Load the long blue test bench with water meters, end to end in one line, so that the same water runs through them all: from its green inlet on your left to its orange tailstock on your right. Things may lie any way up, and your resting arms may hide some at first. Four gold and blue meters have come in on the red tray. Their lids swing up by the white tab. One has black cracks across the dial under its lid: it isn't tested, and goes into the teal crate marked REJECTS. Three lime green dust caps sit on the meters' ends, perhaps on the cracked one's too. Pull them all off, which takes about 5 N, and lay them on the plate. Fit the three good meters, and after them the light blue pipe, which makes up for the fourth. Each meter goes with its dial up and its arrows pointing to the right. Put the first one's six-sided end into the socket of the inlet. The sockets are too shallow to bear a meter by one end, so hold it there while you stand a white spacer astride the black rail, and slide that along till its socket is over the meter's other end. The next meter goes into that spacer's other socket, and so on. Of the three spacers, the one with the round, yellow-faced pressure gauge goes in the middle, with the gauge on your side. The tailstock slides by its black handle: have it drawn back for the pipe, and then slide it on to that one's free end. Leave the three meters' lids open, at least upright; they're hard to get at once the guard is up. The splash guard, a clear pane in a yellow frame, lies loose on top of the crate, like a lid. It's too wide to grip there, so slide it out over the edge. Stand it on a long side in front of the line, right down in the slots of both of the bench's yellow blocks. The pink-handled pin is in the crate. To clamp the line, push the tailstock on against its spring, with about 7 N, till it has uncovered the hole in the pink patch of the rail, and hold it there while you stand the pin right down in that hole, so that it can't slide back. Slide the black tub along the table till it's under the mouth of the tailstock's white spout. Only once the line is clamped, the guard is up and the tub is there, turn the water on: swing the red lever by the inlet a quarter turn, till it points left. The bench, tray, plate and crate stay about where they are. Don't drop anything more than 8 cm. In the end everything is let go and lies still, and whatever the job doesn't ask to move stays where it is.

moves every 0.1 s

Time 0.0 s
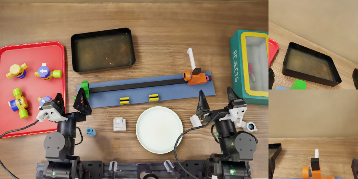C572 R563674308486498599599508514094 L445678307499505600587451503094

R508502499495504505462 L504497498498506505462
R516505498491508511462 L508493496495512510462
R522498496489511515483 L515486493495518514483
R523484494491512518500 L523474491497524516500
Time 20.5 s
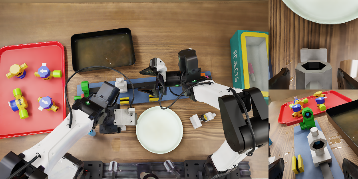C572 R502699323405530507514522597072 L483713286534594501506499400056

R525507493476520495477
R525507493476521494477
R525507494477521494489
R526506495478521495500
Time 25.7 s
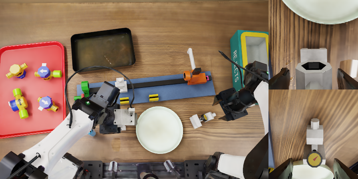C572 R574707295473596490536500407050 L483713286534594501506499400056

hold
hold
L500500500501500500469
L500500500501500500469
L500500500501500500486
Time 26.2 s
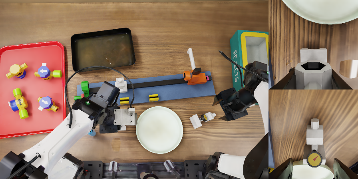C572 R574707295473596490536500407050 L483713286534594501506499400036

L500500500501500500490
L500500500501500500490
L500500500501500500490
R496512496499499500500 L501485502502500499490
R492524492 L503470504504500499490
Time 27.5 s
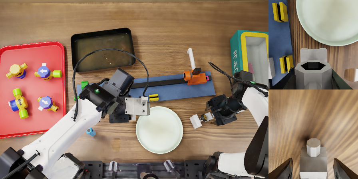C572 R572723294474596491535500406050 L495698293535594505504503400036

R495511496 L530489527504496498490
R495509493 L531489527504496498490
R495506492 L534489530504496498490
R495505493 L539489533504497498490
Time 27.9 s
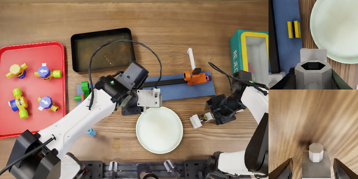C572 R572724294474596490534500406050 L505698300535593507505506400036

R495505493 L540489533504496498490
R495505493 L540489533504496498490
R496505493 L539489533505496498490
R497503496 L540490533504496499490
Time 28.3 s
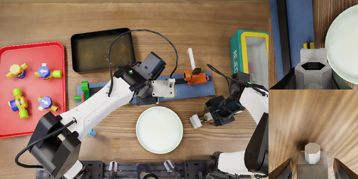C572 R571725293474596489535499406050 L516697309535593510507508401036

R499501498 L540491532503496500490
L535492528502497500490
L533493527503497500490
L535492529504497500490
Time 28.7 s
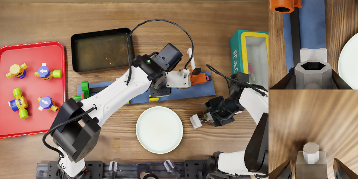C572 R570725292474596489535498406050 L528697317534593512508510401036

L537491530504497499490
L538493530504496499490
L537495530504496499490
L533496527504497499490
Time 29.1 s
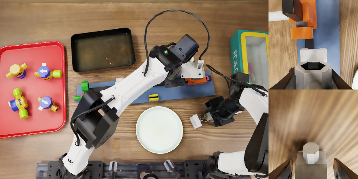C572 R570725292474596489535498406050 L540697325534593515509513401036

L521506519502497500490
L510513511
L505516507
L504516505500498501490
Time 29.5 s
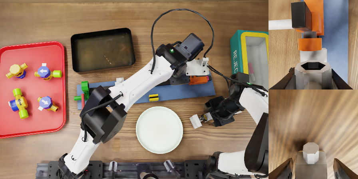C572 R570725292474596489535498406050 L543700328534592517510514402036

L501519502
L501519501
L501517501
L500516501
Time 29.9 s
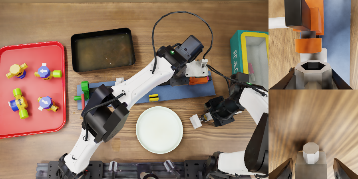C572 R570725292474596489535498406050 L544703329534593517510514402036

L500516501
L500517500
L500516500
L500513500
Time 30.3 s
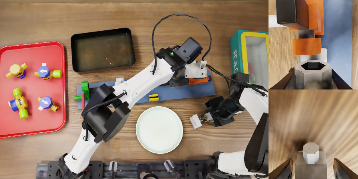C572 R570725292474596489535498406050 L544706329534593517510514402036

L500510501
L500508501
L500508501
L501508501
L500508501
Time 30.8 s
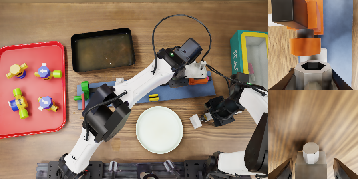C572 R570725292474596489535498406050 L543707328533593516510514401036

L500506501
L501502501
hold
L501499501
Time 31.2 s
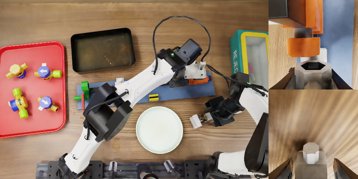C572 R570725292474596489535498406050 L543709328532593516511513401036

L501499501
L501499501
hold
L501499501
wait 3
L503500501
L506501501
L504502504
L502500505
L501498505
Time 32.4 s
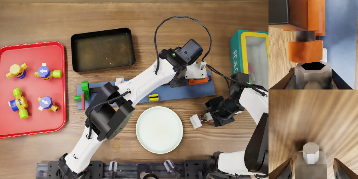C572 R570725292474596489535498406050 L544710329532593516511513402036

L500498505
L500498504
L500498503
L500498503
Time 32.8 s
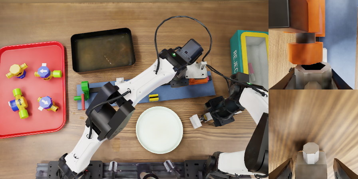C572 R570725292474596489535498406050 L545710329532593516511513401036

L500498503
L500498502
L499498502
L499498502
L499498502
L499498502
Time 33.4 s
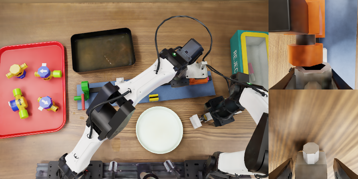C572 R570725292474596489535498406050 L545710329532593516511513401036

L499498502
L499498502
L499498502
L499498502
L499499502
L499500504494499498490
